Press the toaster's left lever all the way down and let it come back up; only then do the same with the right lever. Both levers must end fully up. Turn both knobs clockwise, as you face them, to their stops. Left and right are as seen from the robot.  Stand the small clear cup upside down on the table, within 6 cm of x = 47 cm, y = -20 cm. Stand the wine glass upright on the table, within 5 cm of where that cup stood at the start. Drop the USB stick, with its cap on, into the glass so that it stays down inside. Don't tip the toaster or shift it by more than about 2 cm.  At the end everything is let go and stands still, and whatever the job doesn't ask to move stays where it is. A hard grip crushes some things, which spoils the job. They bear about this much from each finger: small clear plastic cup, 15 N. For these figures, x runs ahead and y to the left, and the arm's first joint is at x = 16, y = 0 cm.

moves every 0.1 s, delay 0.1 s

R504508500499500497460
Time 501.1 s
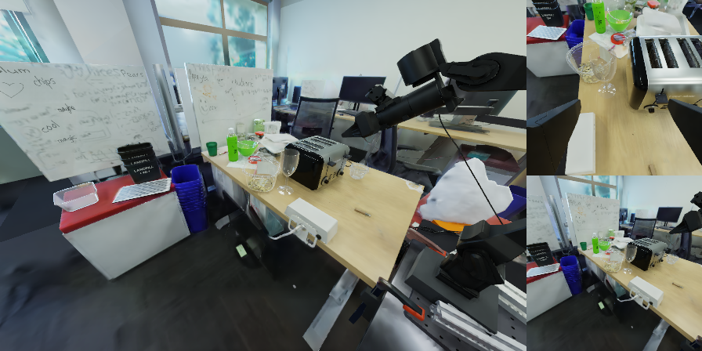C531 R573535378451563560578501562086

R509517499498499494460
R520536499496498488465
R528550498494497483487
R532556498493497481507
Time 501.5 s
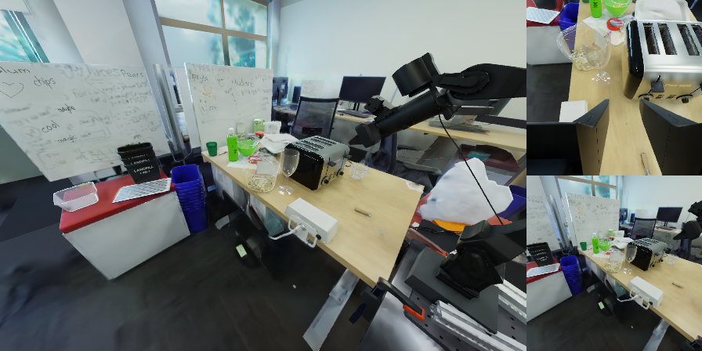C531 R580548377460573556577493564038

R531554497492496482500
R532556498491496483500
R532558497489496484500
R532558497488496485500
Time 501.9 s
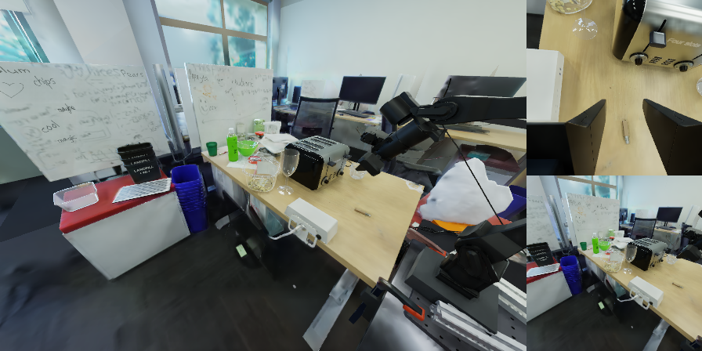C531 R593570376476587543570484570036

R530554497488496487500
R531554497488495488500
R532555498487495489500
R524542498489497492500
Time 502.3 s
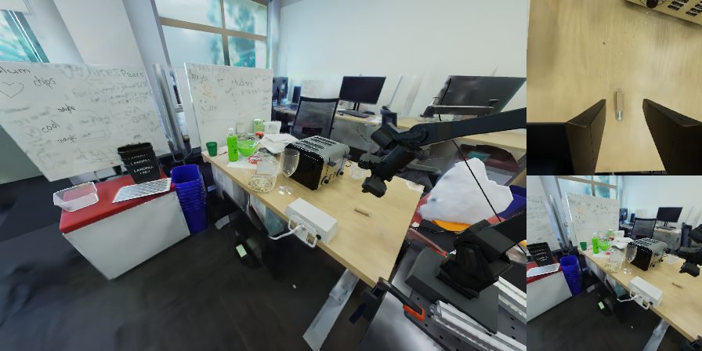C531 R605592375490596526562486577036

R516527499493498495500
R507511500497499498500
R503504500
hold
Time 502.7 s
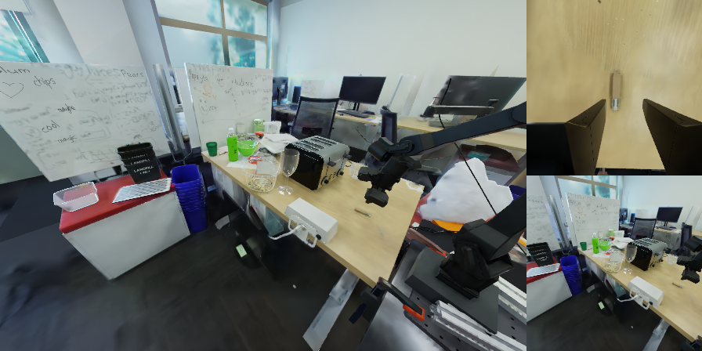C531 R609599374493598520560488579036

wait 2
R500507501497501499500
R499514501494502499500
R499526502489503497500
R499534503485504496500
